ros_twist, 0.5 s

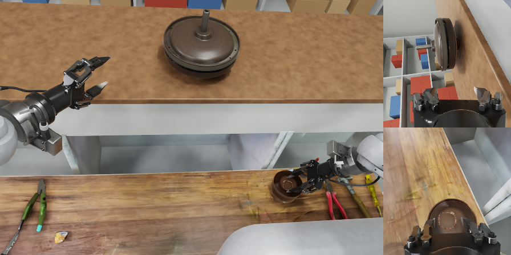R 408 -243 77, 12 47 -88, 96 -26 0, 50. L 542 307 447, 77 -61 -19, -9 19 -98, 76. Camera -9 203 996, 57 -12 -81, -8 -99 10

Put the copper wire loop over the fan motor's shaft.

right_twist: {linear: {x: 0.006, y: 0.004, z: 0.003}, angular: {x: 0.00, y: 0.00, z: 0.00}}
right_gripper: {position: 0.050}
left_twist: {linear: {x: 0.000, y: 0.000, z: 0.000}, angular: {x: 0.00, y: 0.00, z: 0.00}}
left_gripper: {position: 0.076}
